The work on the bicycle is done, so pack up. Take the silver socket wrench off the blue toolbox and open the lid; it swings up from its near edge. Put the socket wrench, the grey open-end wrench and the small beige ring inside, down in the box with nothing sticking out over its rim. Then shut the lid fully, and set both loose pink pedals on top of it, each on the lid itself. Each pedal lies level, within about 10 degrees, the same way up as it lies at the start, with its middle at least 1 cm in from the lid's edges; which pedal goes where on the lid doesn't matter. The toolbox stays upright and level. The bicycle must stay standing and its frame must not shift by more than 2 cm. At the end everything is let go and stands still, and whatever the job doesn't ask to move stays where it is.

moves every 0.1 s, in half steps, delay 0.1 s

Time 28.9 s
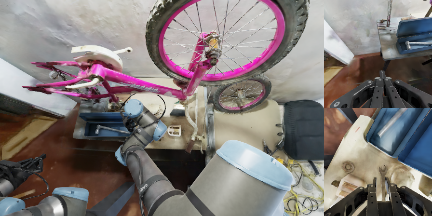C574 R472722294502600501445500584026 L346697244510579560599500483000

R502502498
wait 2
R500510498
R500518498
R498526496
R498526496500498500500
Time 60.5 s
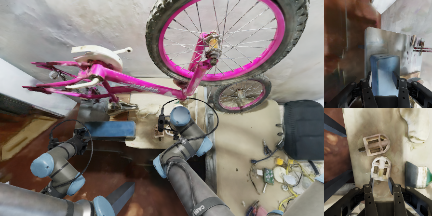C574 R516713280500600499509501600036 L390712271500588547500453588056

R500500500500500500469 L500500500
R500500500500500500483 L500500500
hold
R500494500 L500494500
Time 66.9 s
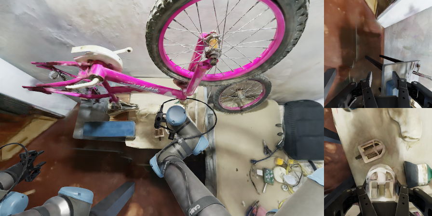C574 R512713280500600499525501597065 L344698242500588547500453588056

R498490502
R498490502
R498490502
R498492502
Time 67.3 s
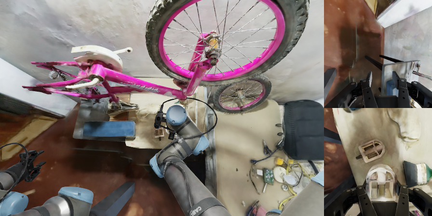C574 R512712280500600499525501597065 L344698243500588547500453588056

R498492502
R498494502
R498494502
R498496502
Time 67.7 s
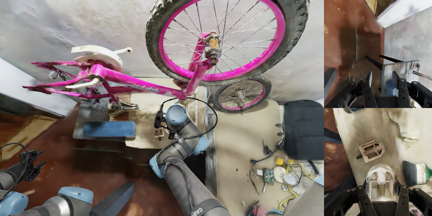C574 R512711280500600499525501597065 L344698243500588547500453588056

hold
hold
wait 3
R488500503500502500490
R453500513500508500490
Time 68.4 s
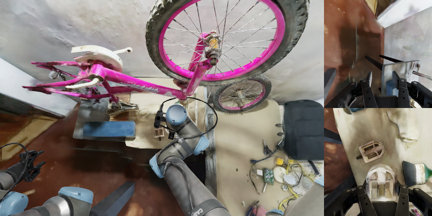C574 R512711281500600500525500597065 L344698243500588547500453588056

R404500527500514500490
R357500533500520500490
R320500531500524500490
R293500520500526500490
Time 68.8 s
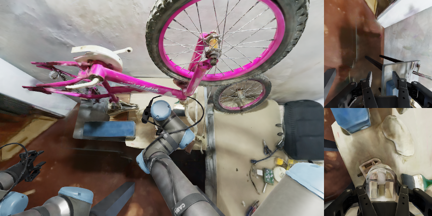C574 R489710286500600500536500593065 L344698243500588547500453588056

R281500507498528500490
R284498491498528500490
R300498477498528500490
R325500468500524498490
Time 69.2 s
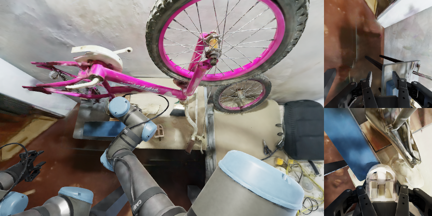C574 R450709286500600500552500586065 L344698243500588547500453588056

R365502467500518498490
R417504477500510498490
R464504488
R492504497
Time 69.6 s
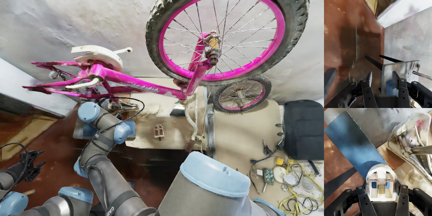C574 R431709282500600500559500581065 L344698243500588547500453588056

R502504498
R502504500
R502506500
hold
hold
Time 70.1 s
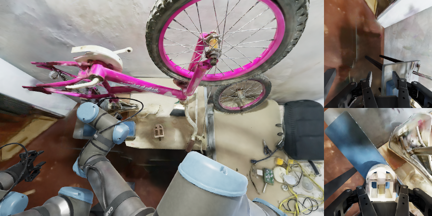C574 R431709281501600500559500581065 L344698243500588547500453588056

hold
R470498501500504500490
R416498502500512500490
R393496500500516500490
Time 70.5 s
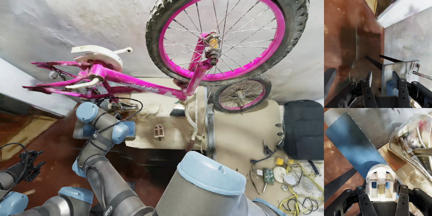C574 R428709282500600500560500580065 L344698243500588547500453588056

R429500498500510500490
R480500498
hold
hold
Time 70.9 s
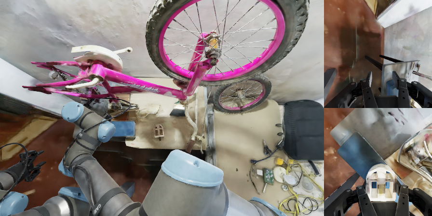C574 R417709282500600500564500577065 L344698243500588547500453588056

hold
R500508500
R500516500
R498522500
R498524500
R500522500
R498518500
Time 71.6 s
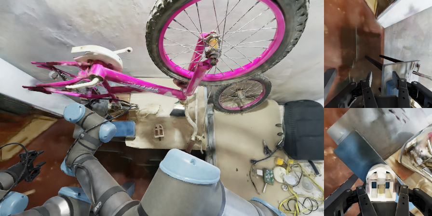C574 R417712282500600500564500577065 L344698243500588547500453588056

R500510500
R500508500
R500502500500498500515
R500502500500498500515
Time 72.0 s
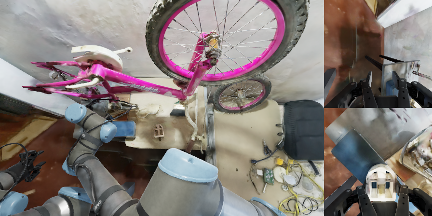C574 R417714282500600500564500577065 L344698243500588547500453588056

R500500500500500500515
R500500500500500500510
R500490500
R500480500
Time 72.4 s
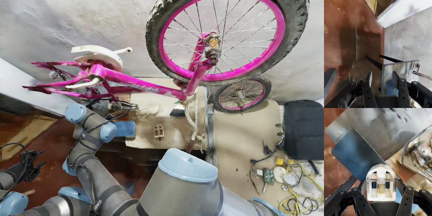C574 R417714282500600500564500577080 L344698243500588547500453588056

R500472500
R498468500
R498466500
R498466500
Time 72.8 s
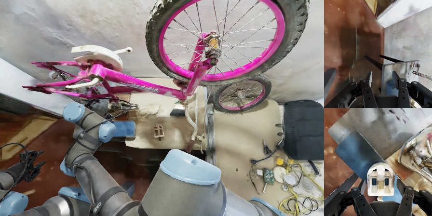C574 R417710282501600499564500577080 L344698243500588547500453588056

R498476502
R496488502
R496490504
R494492505
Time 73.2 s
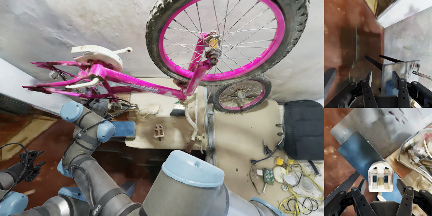C574 R417708281501600499564500577080 L344698243500588547500453588056

R494492505
R494492505
R494492505
R494492505
R494492505
R494492505
R494492505
R494492505
R494492505
R504490498500504502500
R526488479500512502500
R559486455500520502500
R587488434502526500500
R596488427502528500500
R591490433502526500500
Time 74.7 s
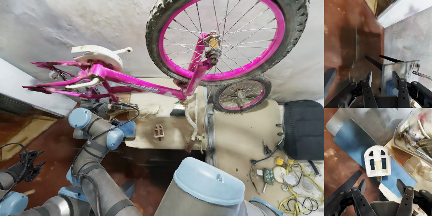C574 R428706273501600500573500569080 L344698243500588547500453588056

R565492452500518500500
R530494476500508500500
R505496493
hold
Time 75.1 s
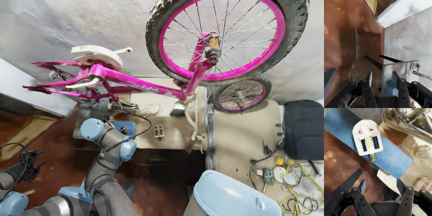C574 R439705265501600500579499561080 L344698243500588547500453588056

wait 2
R530508515500510502500
R604534544500532502500
R700560574502560502500
R760572575502578502500
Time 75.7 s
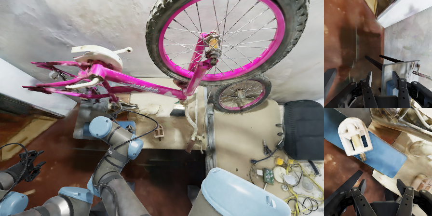C574 R450709270500600500586500551080 L344698243500588547500453588056

R757564551502576502500
R688542525502554502500
R591518508502526500500
R525504503500506500500
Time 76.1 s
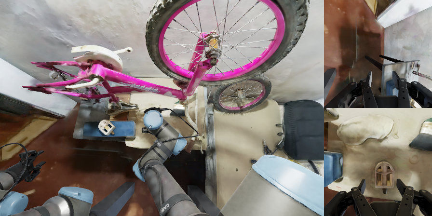C574 R489719278499600502599500513080 L344698243500588547500453588056

hold
hold
hold
hold
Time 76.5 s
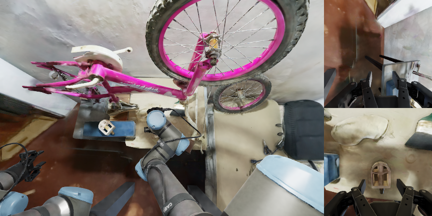C574 R491719278499600502599500512080 L344698243500588547500453588056

R502510500
R500518500
R498524500500498500494
R498524502500498500494
R498524502500498500494
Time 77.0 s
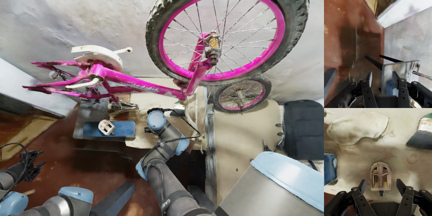C574 R491722278500600501599500513074 L344698243500588547500453588056

R500524500
R500524500
R500524500
R500518500
